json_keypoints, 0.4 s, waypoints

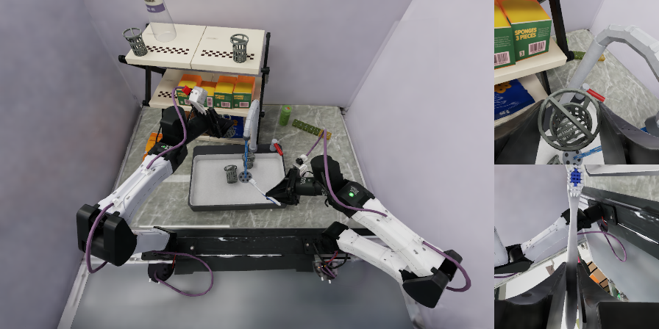R 126 -63 237, 26 84 -47, -29 -39 -87, 13. L 372 83 321, 70 -71 -6, -65 -68 34, 57. Camera -131 33 864, 51 -3 -86, -3 -100 2
{"right": {"points": [94.5, -164.8, 293.2, 130.5, -57.0, 251.1, 120.8, -70.0, 222.5]}, "left": {"points": [287.5, 168.2, 328.8, 346.8, 57.2, 334.7, 396.9, 109.3, 308.2]}}

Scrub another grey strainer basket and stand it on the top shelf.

{"right": {"points": [96.0, -165.0, 293.3, 129.2, -59.4, 245.9, 123.4, -67.3, 228.4]}, "left": {"points": [312.0, 181.9, 430.0, 405.1, 104.1, 431.4, 423.5, 134.4, 425.4]}}
